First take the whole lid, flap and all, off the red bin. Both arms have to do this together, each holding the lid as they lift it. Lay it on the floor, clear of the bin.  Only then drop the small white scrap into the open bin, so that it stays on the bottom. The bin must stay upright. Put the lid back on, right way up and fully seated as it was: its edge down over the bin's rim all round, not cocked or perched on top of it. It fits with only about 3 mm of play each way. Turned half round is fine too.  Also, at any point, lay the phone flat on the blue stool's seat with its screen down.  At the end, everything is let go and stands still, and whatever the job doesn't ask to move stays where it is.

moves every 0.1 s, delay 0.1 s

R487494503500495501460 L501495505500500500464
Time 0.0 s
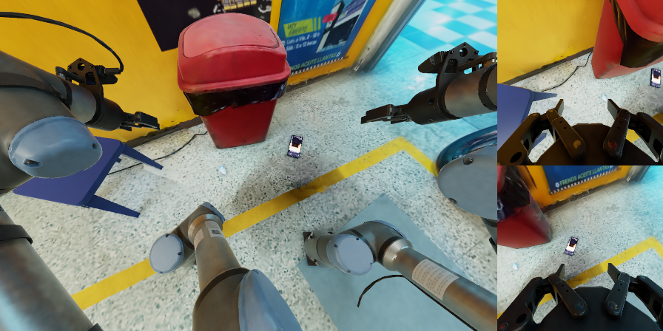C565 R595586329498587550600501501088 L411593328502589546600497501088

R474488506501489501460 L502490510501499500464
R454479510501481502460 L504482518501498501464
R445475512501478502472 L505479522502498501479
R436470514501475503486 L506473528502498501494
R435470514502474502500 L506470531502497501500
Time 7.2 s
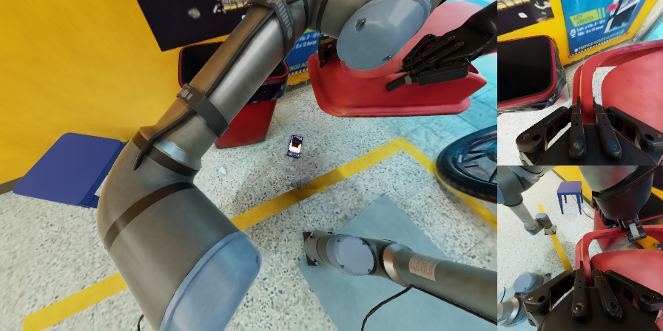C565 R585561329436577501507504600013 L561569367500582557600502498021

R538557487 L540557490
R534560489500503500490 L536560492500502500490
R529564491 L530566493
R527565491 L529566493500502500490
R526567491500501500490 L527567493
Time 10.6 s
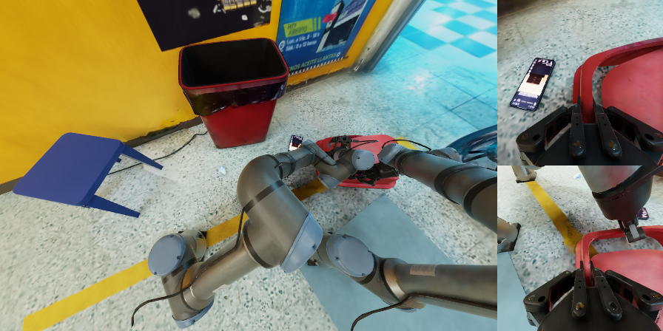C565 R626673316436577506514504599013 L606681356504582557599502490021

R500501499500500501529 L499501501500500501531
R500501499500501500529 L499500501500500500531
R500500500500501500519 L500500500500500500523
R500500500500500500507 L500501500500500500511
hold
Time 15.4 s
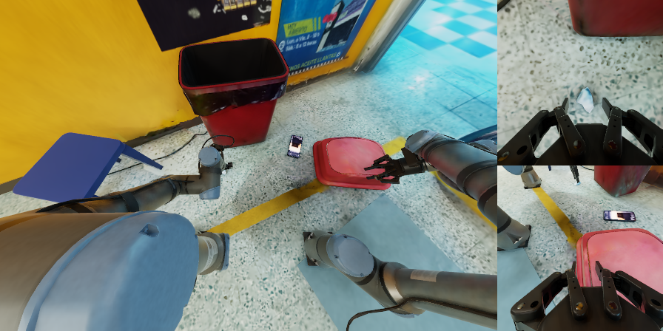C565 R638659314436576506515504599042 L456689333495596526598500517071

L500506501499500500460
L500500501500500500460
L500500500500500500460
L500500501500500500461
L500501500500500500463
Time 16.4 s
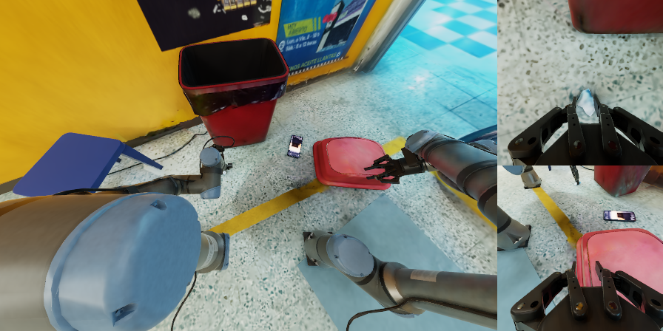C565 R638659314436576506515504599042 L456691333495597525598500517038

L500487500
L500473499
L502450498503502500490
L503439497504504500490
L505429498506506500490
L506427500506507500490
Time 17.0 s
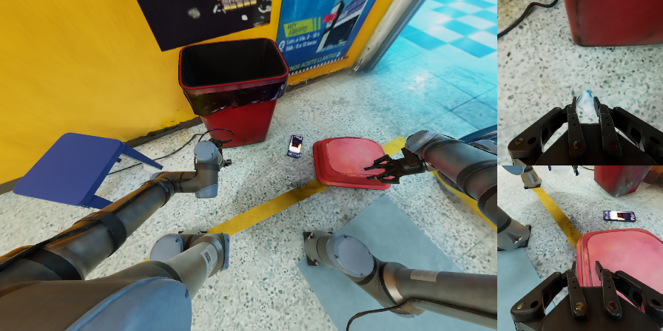C565 R638659314436576506515504599042 L457670332496596529599500514038

L507425502506507499490
L507425503506508498490
L506425505505508498490
L506426505505509498490
L506425507505508498490
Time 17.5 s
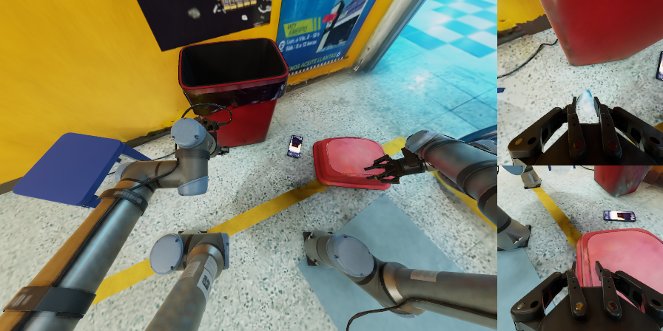C565 R638659314436576506515504599042 L460637333502593537600497501038

L506425507505508498490
L507426510505508499490
L507426511504509499490
L508427513504509499490
L508427515503509500490
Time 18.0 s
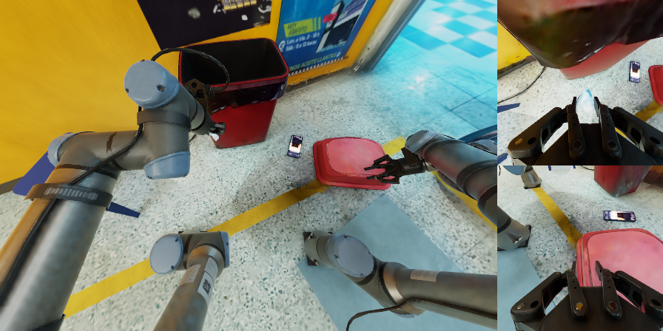C565 R638659314436576506515504599042 L463603338510590543599495487038

L510431521503509501490
L510432527502510502490
L512443540499509502490
L512451549496509503490
L513472562492506503490
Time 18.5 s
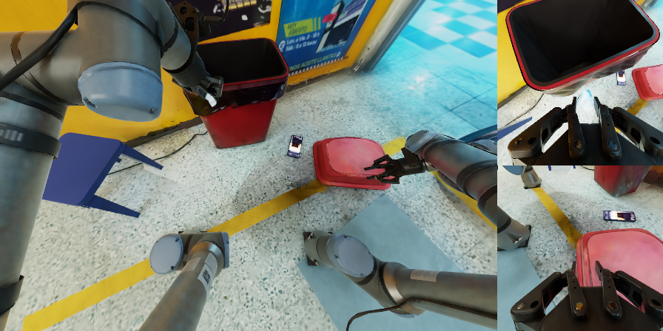C565 R638659314436576506515504599042 L468575352514590541596498474038

L512483567491505503490
L512498569491503503490
L511503568492503503490
L509509561493501503490
L508509556494501503490
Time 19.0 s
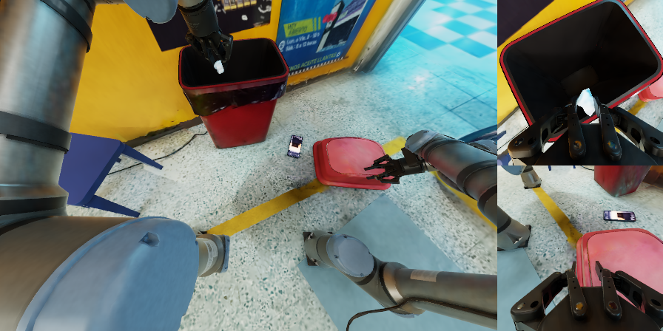C565 R638659314436576506515504599042 L472572383511595528595498468038

L507510545496500503490
L507508540497500503490
L504505522
L502502510
hold
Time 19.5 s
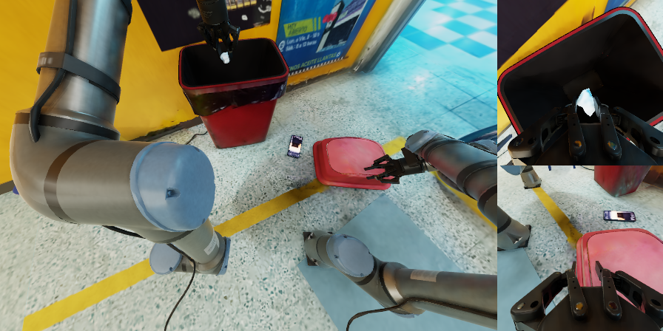C565 R638659314436576506515504599042 L474575397508597524595500469038

hold
hold
L500499499501500500524
L500499499501500500524
L500499499500500500524
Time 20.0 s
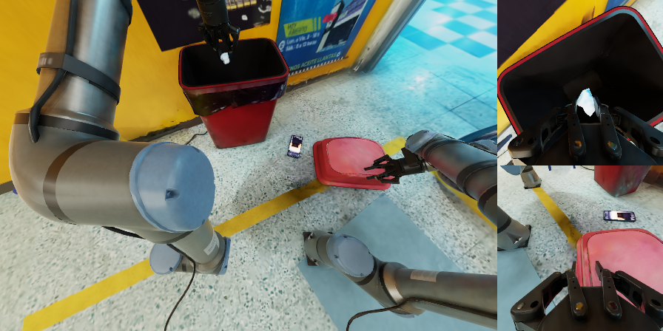C565 R638659314436576506515504599042 L474575397508597525595500469043

L500499500500500500519
L500500500500500500506
hold
hold
hold
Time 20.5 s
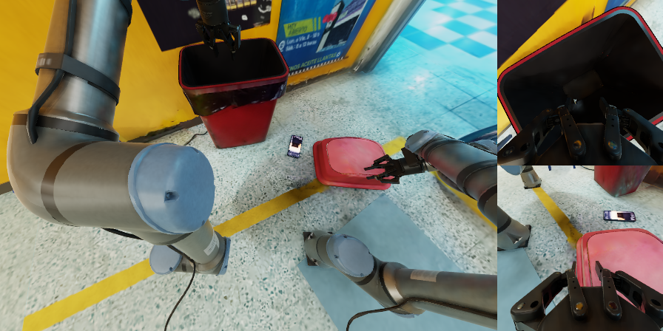C565 R638659314436576506515504599042 L474575397508597525595500469061

hold
hold
hold
hold
hold
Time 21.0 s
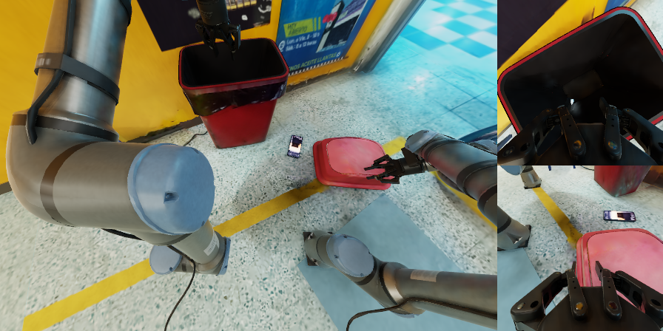C565 R638659314436576506515504599042 L474575397508597525595500469061

R493513502 L491497490503501498527
R485525505 L483493480506502497527
R477532505 L468487463511502495527
R476529504 L461484454514502495514
R478526502 L454485446516503493500
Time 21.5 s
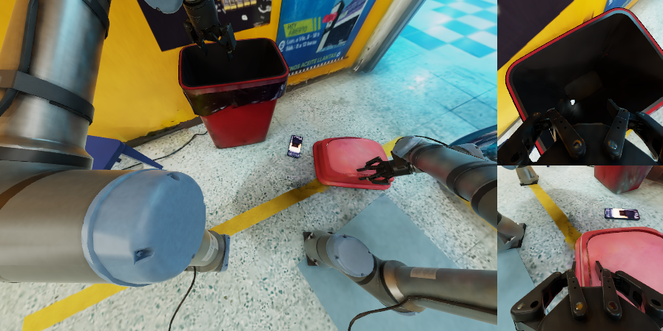C565 R632668316436577507515504599042 L465571386513593535594499467088

R481524502 L453484445517504493500
R488515501499500500460 L452488444517503493500
R494507500499500500460 L451489443518503493500
R499501500499500500460 L451495443518503493500
R499501500500500500475 L451498444518504493500
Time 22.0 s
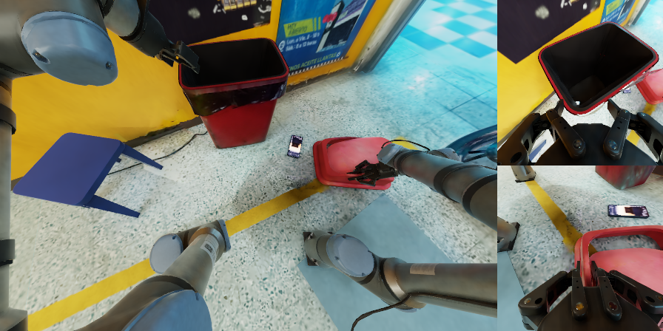C565 R627674316436577506515504599014 L444566360525577558592499461088

R499501500500500500486 L453506446517503493500
R499501500500500500486 L453511448517503493500
R500501500499499500486 L462514458514502494500
L469513467511502495500
L485508484505501498500
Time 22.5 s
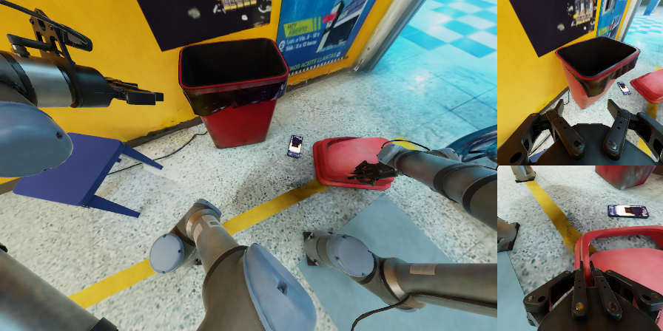C565 R627674316436577505514505599013 L426570339535559573590500457088

L492504493
L500500500
L500501500
hold
hold
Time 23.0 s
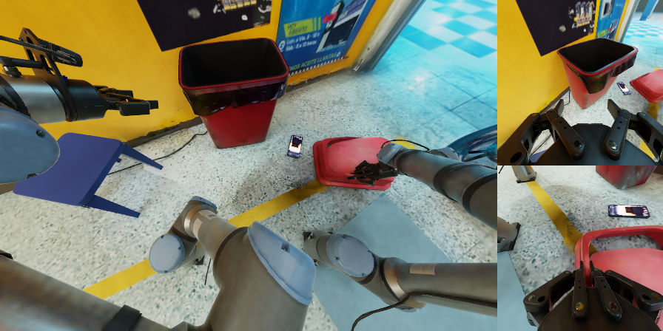C565 R627674316436577505514505599013 L424571337535557574590501457088

hold
hold
R500495500
R500489500
R500478500
R500471501
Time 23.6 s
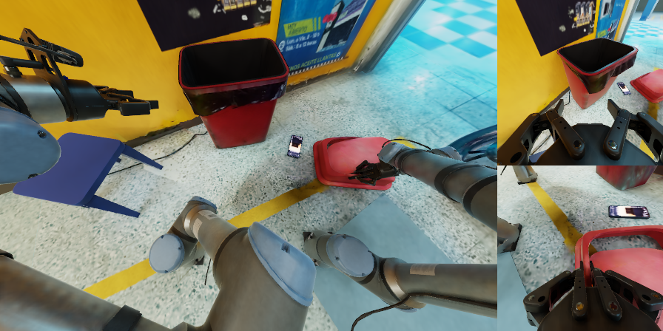C565 R627671316436576505514506599013 L424571337535557574590500457088

R496457503
R493448504
R485438507
R480435508501499500490
R475433509
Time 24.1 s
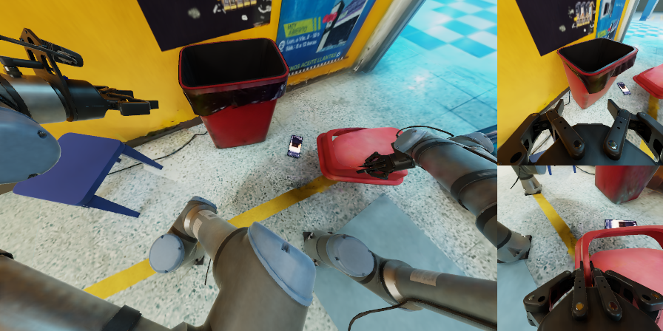C565 R622648317436577505514506599013 L424571337535557574590500457088

R475433509
R475434509500499500490
R475433510500498500490
R475433510
R475434509501498500490
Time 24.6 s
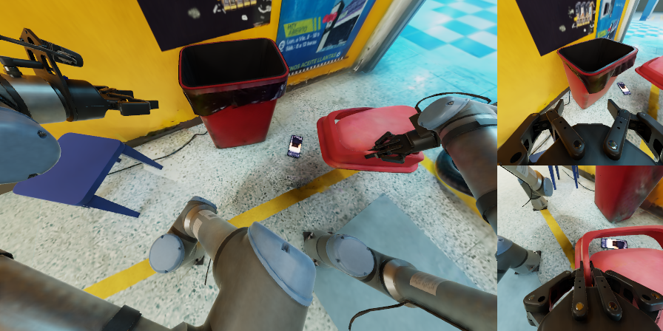C565 R611618321436576503512506599013 L424571337535557574590500457088

R475434509
R475433509
R475433509500499500490
R474433509
R473435509500498500490
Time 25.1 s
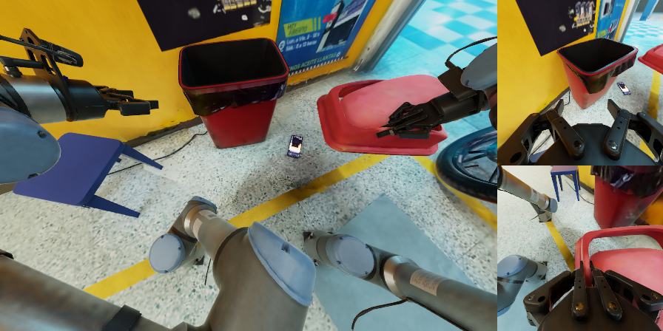C565 R600588325436576502510505599013 L424571337535557574590500457088

R473436509
R469439511501498500490
R465442512501498500490
R457450515500497500490
R454456516500497500490
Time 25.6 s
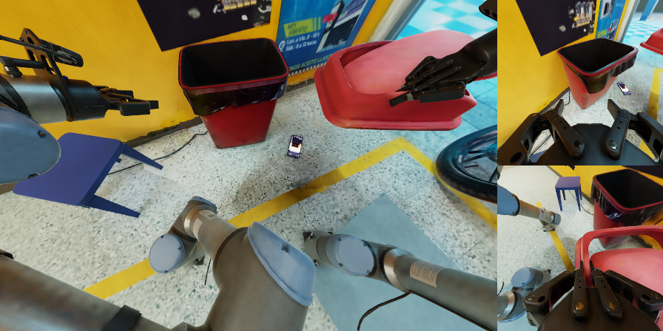C565 R586561329436577501507505600013 L424571337535557574590500457088

R448467518500497500490
R445474519500497500490
R442484520500497500490
R442489520500497500490
R441496520501497500490
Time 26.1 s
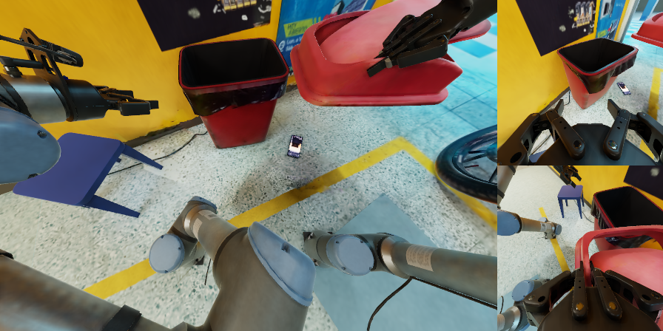C565 R561551337436577498502505600013 L424571337535557574590500457088

R441499520500496500490
R440501520500496500490
R441501520500496500490
R441500521500497500490
R441500521500497500490
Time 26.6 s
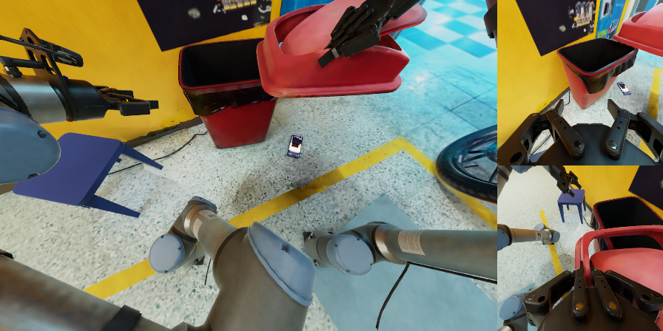C565 R534551346436577494497505600013 L424571337535557574590500457088

R441500521500497500490
R441501520501497500490
R441501520501497500490
R441501520500497500490
R441500520500496500490
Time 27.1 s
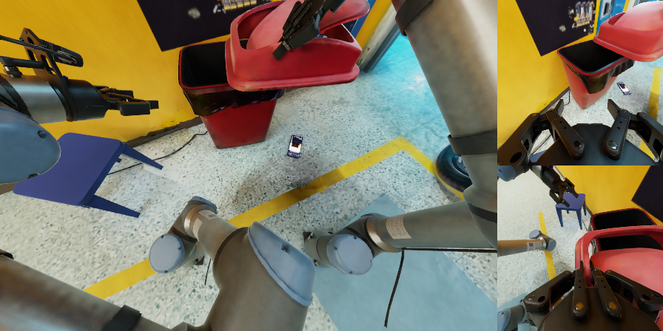C565 R508551355437577491492505600013 L424571337535557574590500457088

R441501521500496500490
R441501520501497500490
R441501521500497501490
R444500519500497501490
R446500519500497500490
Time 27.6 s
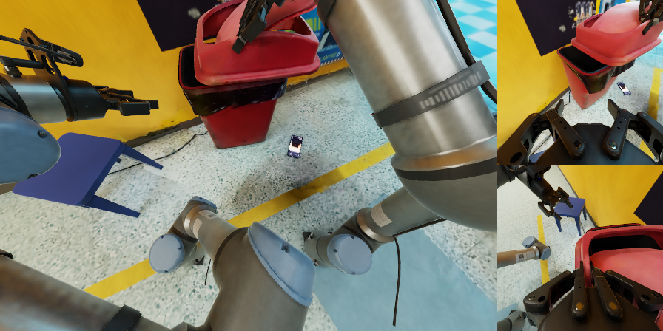C565 R482552364437576488487505599013 L424571337535557574590500457088

R454501515500497500490
R460501514
R478501507
R489500503
hold
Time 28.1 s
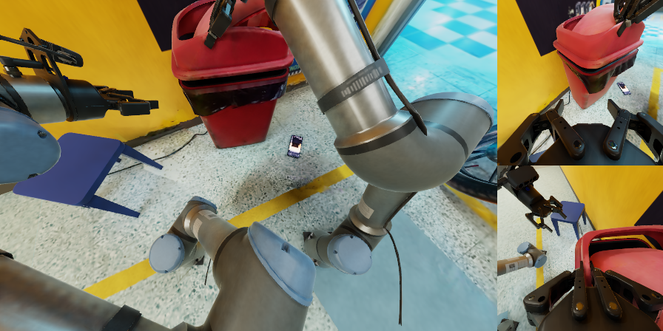C565 R467553369437576486484505599013 L424571337535557574590500457088

hold
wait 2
R499509498
R499519497500501499490
R500523497
R500516498
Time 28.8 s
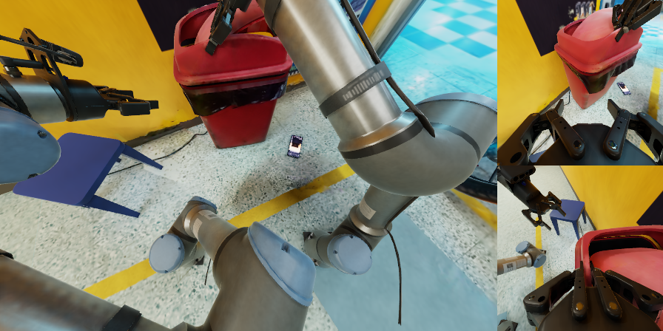C565 R467558368438577486485506599013 L424571337535557574590500457088

R500513499
R500513499
R500507499
R500502499
hold
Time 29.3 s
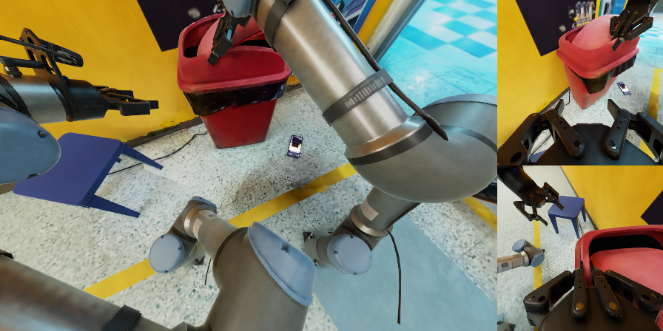C565 R467563368438577486485505599013 L424571337535557574590500457088

hold
hold
R500499499500500500525
R500499500500500500525
R500499500500500500525
R500500500500500500515
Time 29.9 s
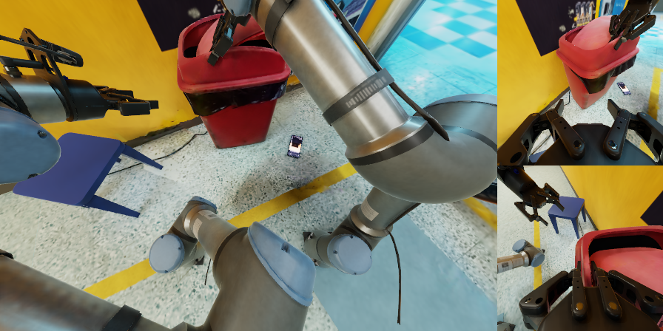C565 R467562368437577487485505599035 L424571337535557574590500457088

hold
hold
hold
hold
R507493502
R513484503
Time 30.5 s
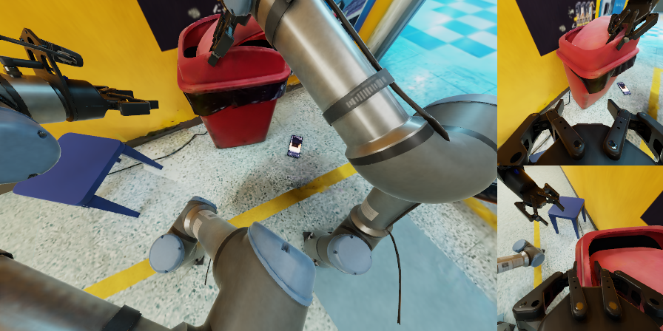C565 R467562368438577486485505599038 L424571337535557574590500457088

R519477505
R520477505
R528471502500502500500
R535465498499504500500
R539474474499513499500
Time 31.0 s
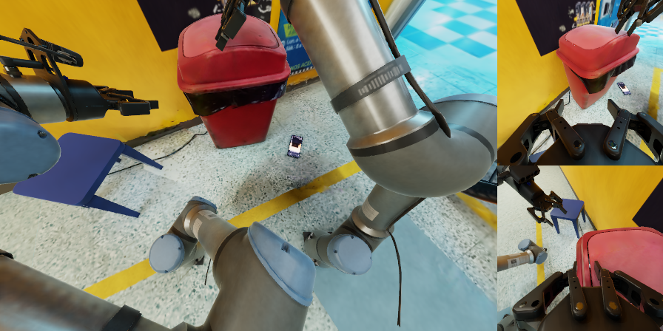C565 R478550369438577488487505599038 L424571337535557574590500457088

R538484451499521498500
R540508438499529498540
R541519444499530498540
R543543464498530498540
R543553479498528497536
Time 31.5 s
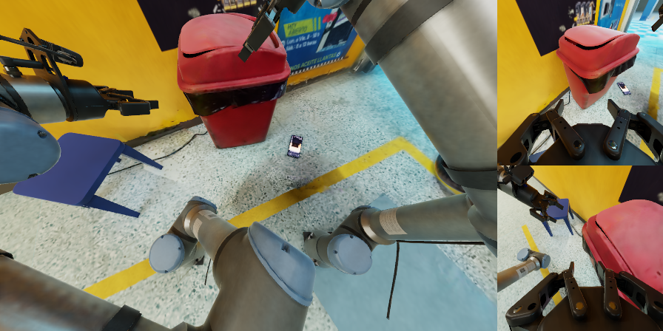C565 R497553347440579511527507596064 L424571337535557574590500457088

R541564495498526498524
R540565498499524498512
R539566503499523498500
R540566504499523498500
R539566506498524498500
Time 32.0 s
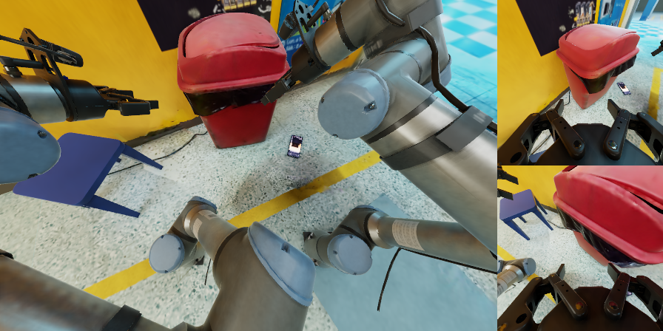C565 R515583347451582531561507579087 L424571337535557574590500457088

R539567506498524498500
R538566509498524498500
R539567510499524498500
R538566512499524498500
R538567512499524498500
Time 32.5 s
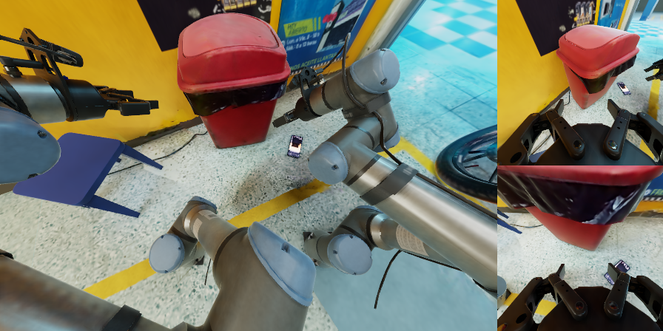C565 R532613351468584544586507550087 L424571337535557574590500457088

R537567514499524498500
R538568514498524498500
R537567515498523498500
R538568515498523498500
R537568515499524497500
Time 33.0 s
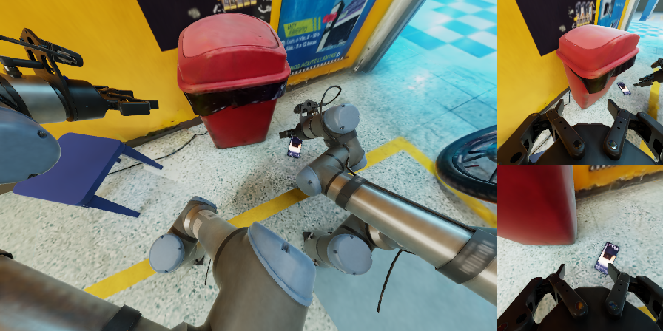C565 R548643357488585551599505516087 L424571337535557574590500457088

R537568514498524497500
R536566514498523498500
R536565514498523498500
R531555512499519498500
R525545509499516498500
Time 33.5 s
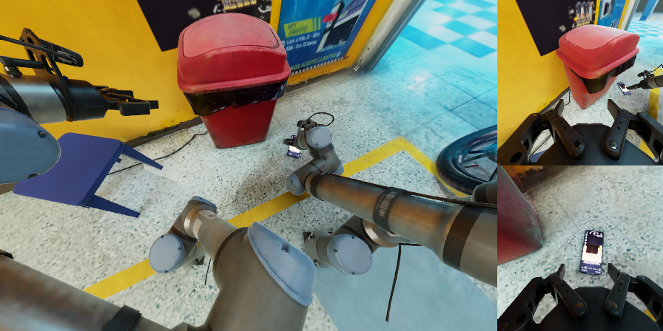C565 R564672364510587549598501479087 L424571337535557574590500457088

R514524505500508499500
R506511502500504500500
hold
hold
hold
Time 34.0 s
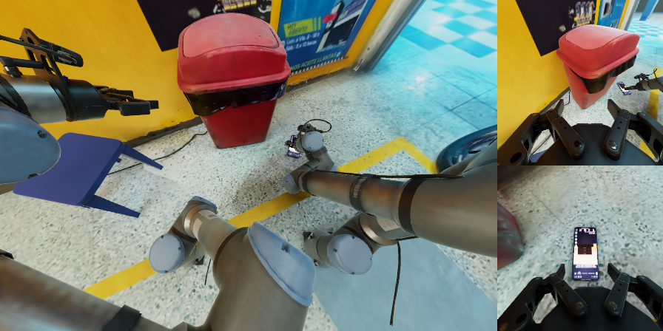C565 R567678365513586548596500473087 L424571337535557574590500457088

hold
R504513505499502500500
R506525511499503500500
R507532516500503500500
R506530517
R505524513
R503519510
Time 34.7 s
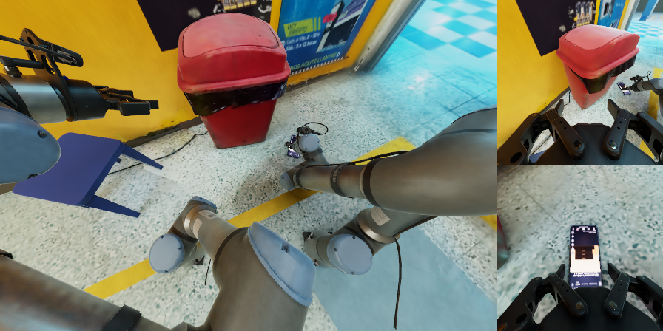C565 R570690371515587548595500470087 L424571337535557574590500457088

R501509505500500500460
R500504503500500500460
R500500501500500500460
R500500501500500500460
R500500501500500500460
